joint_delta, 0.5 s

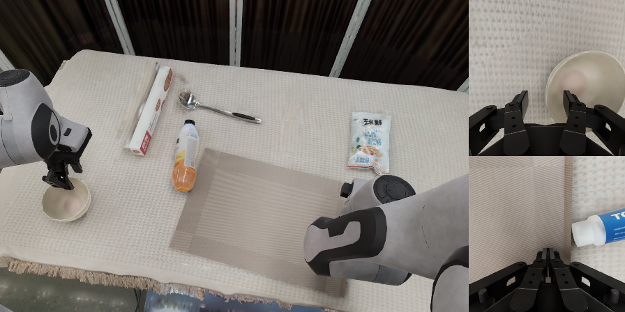R joints 7 9 -4 -166 4 175 -37, 338 -238 22, 0 -1 -100, -15 -99 1, 1. L joints 17 15 10 -140 4 145 69, 385 467 60, -19 0 -98, -98 0 19, 45. Camera 104 -4 870, 44 7 -89, 15 -99 0

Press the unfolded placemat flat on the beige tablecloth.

R507485492497493487505499 L500500500500500500500499
